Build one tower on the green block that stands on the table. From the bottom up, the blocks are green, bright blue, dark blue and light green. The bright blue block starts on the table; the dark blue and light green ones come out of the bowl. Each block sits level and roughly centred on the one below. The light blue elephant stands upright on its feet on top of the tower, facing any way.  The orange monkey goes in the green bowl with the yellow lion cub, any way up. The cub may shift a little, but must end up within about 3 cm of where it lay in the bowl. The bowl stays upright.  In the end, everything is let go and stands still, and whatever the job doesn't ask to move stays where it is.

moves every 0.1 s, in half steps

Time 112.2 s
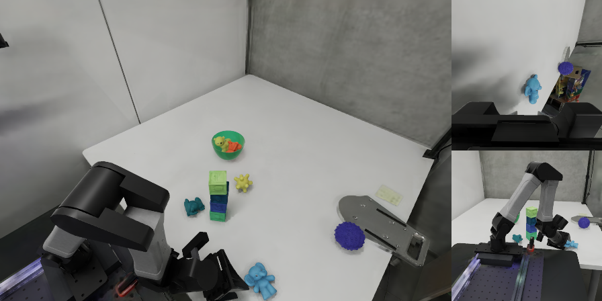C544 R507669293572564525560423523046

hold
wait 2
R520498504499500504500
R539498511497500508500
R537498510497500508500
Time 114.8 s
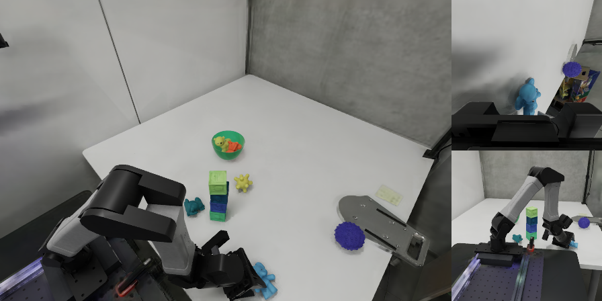C544 R520674296569568523564427524046

hold
hold
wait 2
R497502501500500500493
R496504501500500500493
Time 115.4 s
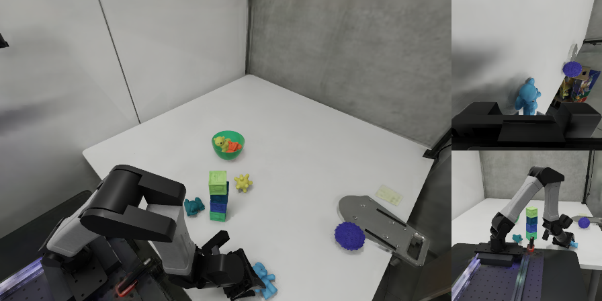C544 R520674296569568523564427524038

R496504501500500500460
R496504501501500498463
R496504501501500498474
R496502501501500498494
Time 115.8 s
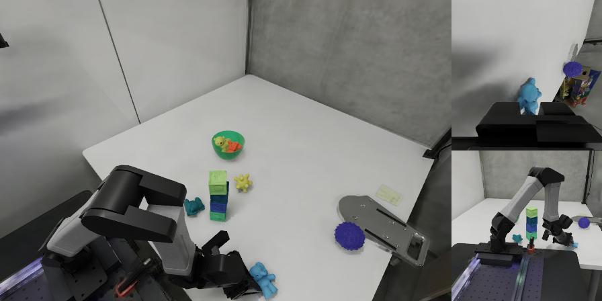C544 R520675296569568523564427524006

R496502501500500500494
R496502501500500500494
R495484503
R494464504
R484430518511500504494
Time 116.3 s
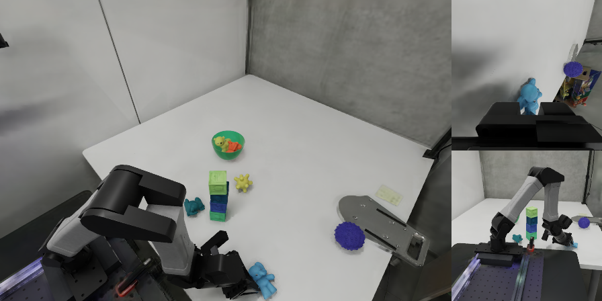C544 R518674296568569523565428523006

R475396532523502508494
R473366550535502510494
R468360563545502511494
R453376571551502519494
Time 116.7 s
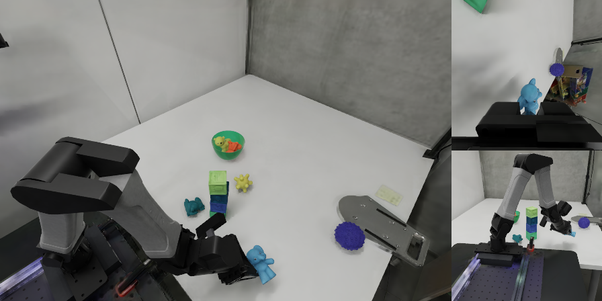C544 R516654301569566531566426511006

R435402573554500529494
R425416574556500536494
R422420575557500536494
R426414576556500534494
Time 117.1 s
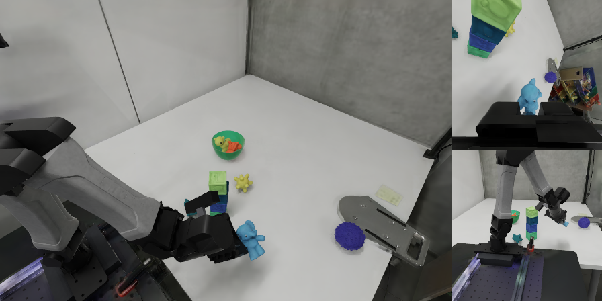C544 R508640310562564546574434492006

R436406578558500530494
R444402578556500527494
R449402578557502525494
R449408578557500525494
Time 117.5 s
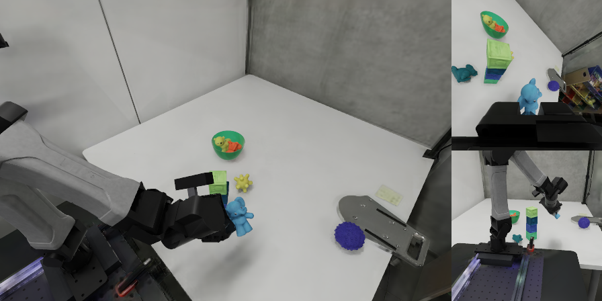C544 R500628319555557561581448475006

R449412578557500525494
R453418577555500525494
R457418578555500525494
R461424578556498523494
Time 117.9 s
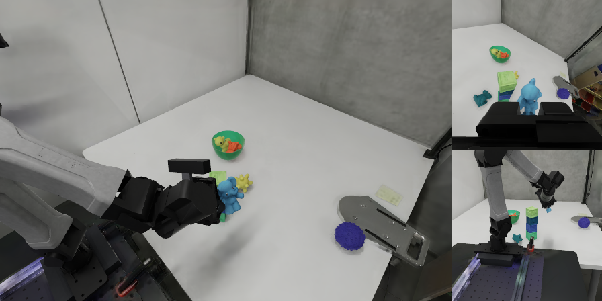C544 R493619331549546574587471461006

R464428576556498523494
R466436575554498520494
R464446576555498518494
R464454575553498518494
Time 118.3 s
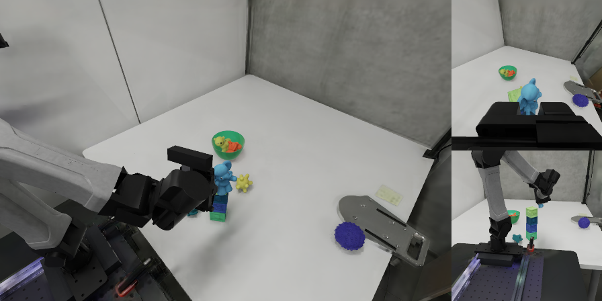C544 R489615340545535582589491455006

R471454566550498515494
R482450553542498508494
R490458541534498501494
R494474532526498498494
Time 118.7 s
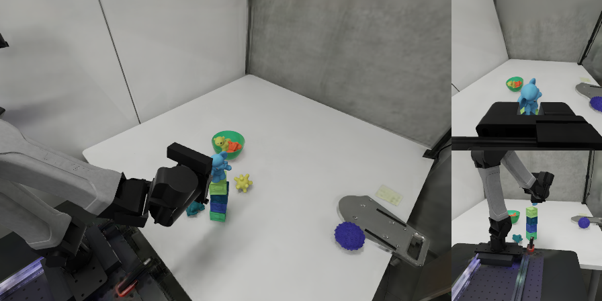C544 R487613347544522587589506454006

R494488525520498498494
R493496521517498499494
R494494519513496498494
R494492517512496496494
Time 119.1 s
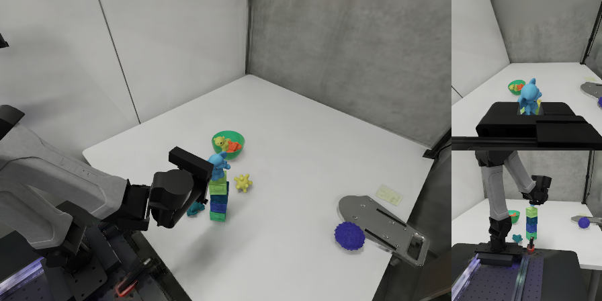C544 R486615349544517588588512454006

R494492517512496496494
R493492515509496497494
R492490512508496496494
R495486509506496494494
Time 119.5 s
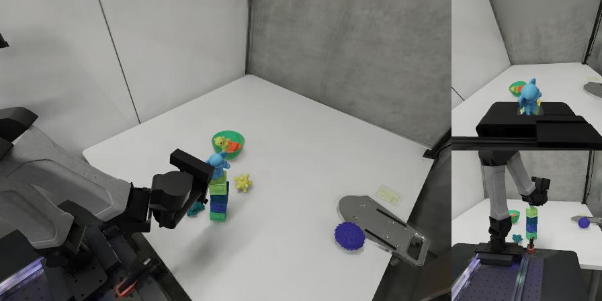C544 R486616351544514589588515455006

R494486506504496493494
R494490504502496494494
R492490504
R492492504
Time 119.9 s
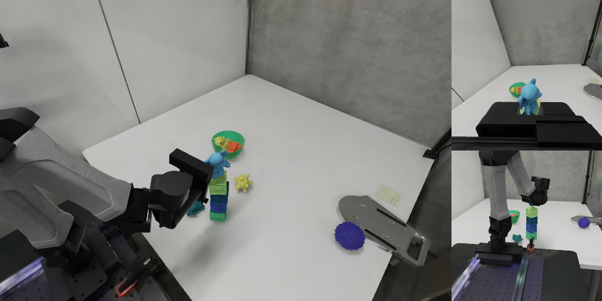C544 R486615351544513589588514455006

R492492504
R494492504
R497492503
R500492500
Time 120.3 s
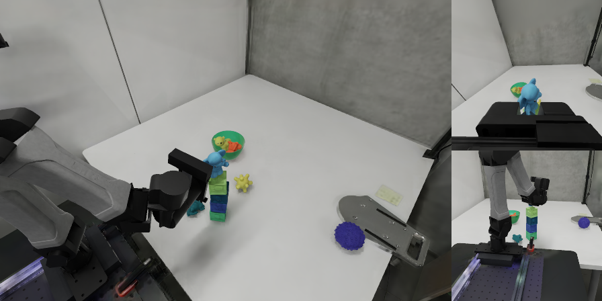C544 R485615352542512590589514456006

R501492498
R501492498
R501494498
hold
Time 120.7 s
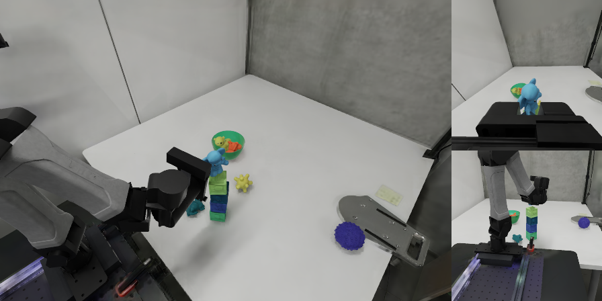C544 R485614352542512590589513457006

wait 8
R501512498497502503494
R501520498495502503494
R501524496493502502494
R503526497493504502494
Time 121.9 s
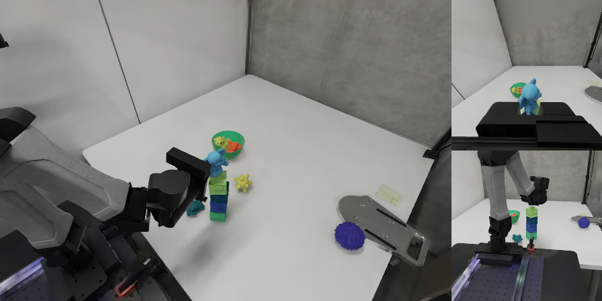C544 R485615351542512590589511456006

R501530496494504504494
R501534496494504504494
R501532498496502505494
R503530499496502505494
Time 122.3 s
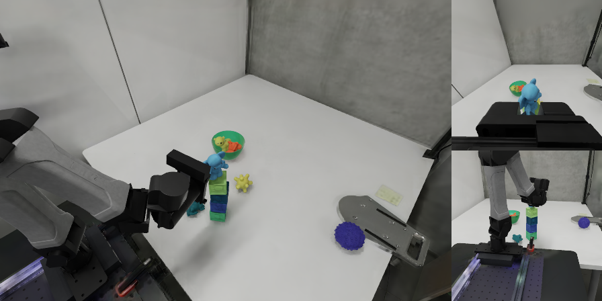C544 R485617351543514589589511456006

R502528501
R504522501
R504518501
R504514501
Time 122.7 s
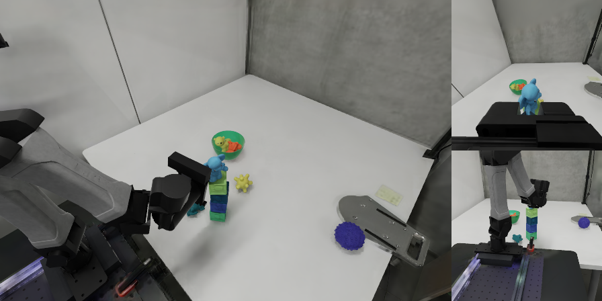C544 R484619351543515589589512455006

R504510501
R504510501
R504510501
R504510501
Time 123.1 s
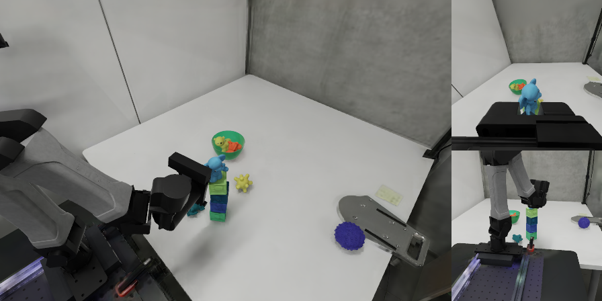C544 R485620351543516589589512455006

R503506499
R503504499
hold
hold
R500502500499500502540
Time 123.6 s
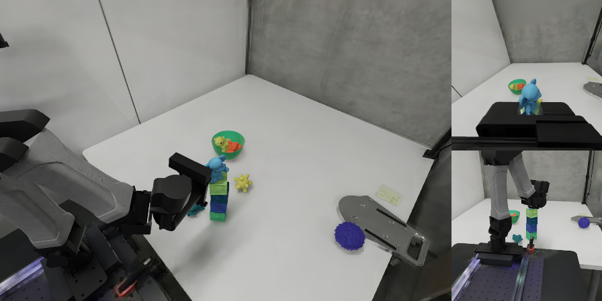C544 R485620351543516589588511455009

R500502500499500502540
R497500491499500502540
R496496482501502503526
R489492471501500503507
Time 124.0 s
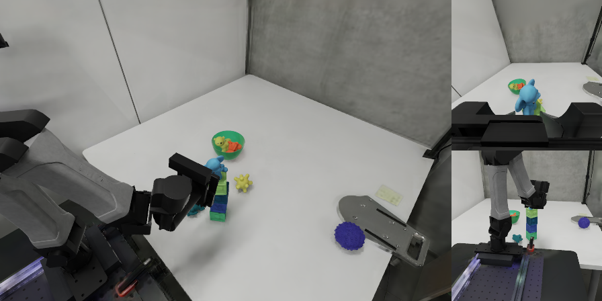C544 R485621350544516588588511454057

R479488463
R469474447
R462466445
R461468453
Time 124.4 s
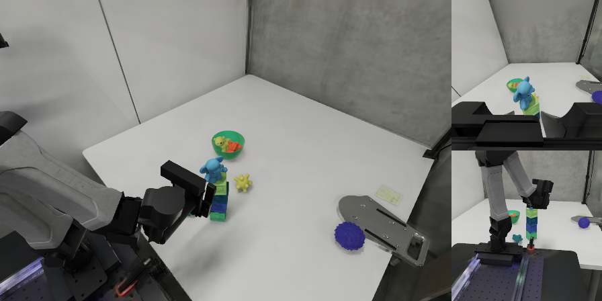C544 R483617341547515587587510452059

R453458451501492503515
R446446442500492506515
R456452456503492505507
R470462482503490503500
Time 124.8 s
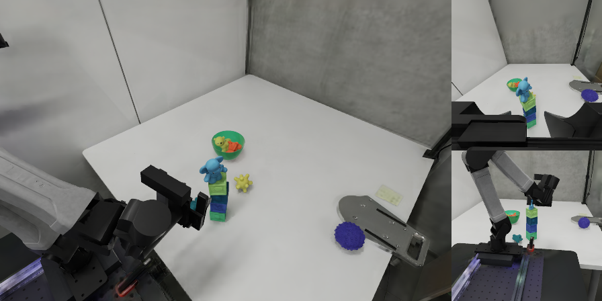C544 R479611332548516586586509450074

R475486504504488506500
R478496509504490508500
R487490506503494503500
R494486504
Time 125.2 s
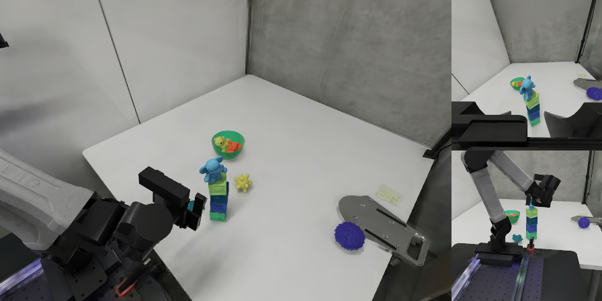C544 R477611332545517588587513453074

R497484503
R501484503
R502486501
R502490501
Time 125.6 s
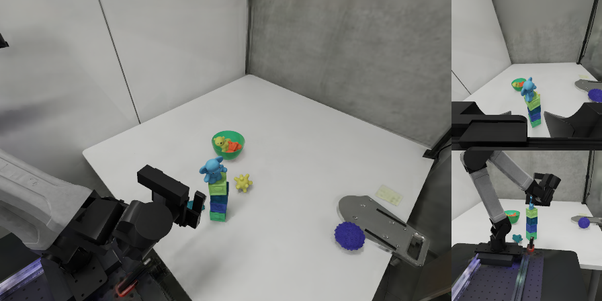C544 R476610332544516588588513454074

R502496501
hold
hold
hold
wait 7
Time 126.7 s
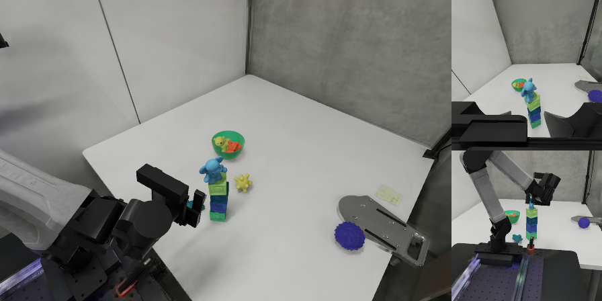C544 R476609333544515589588512454074

hold
hold
hold
hold
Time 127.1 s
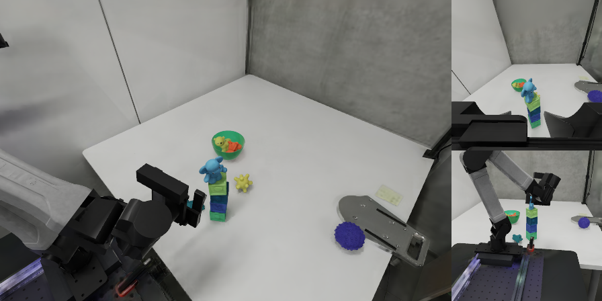C544 R476609333544515589588512454074

done
